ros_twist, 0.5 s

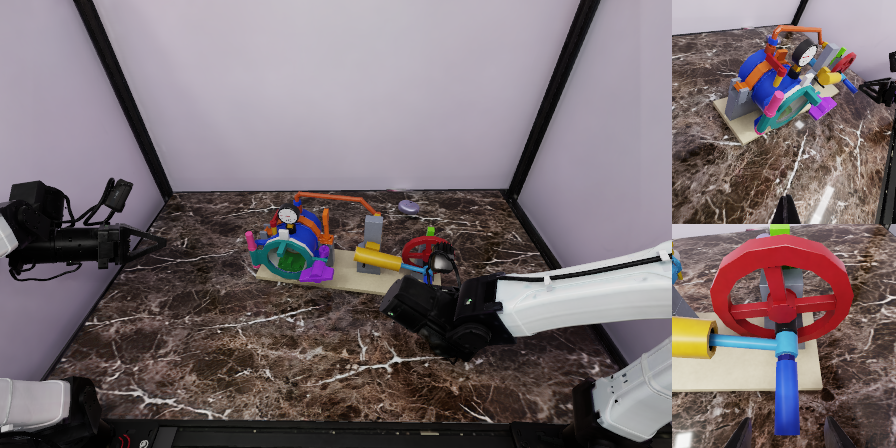R 243 -195 108, 85 -13 -51, -17 -99 -2, 42. L 264 322 221, 43 -82 -38, -72 -56 41, 0. Camera -173 -25 634, 76 3 -65, 2 -100 -2

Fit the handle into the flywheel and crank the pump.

right_twist: {linear: {x: 0.050, y: -0.024, z: 0.115}, angular: {x: -0.12, y: 0.49, z: 0.13}}
right_gripper: {position: 0.042}
left_twist: {linear: {x: 0.000, y: 0.000, z: 0.000}, angular: {x: 0.00, y: 0.00, z: 0.00}}
left_gripper: {position: 0.000}
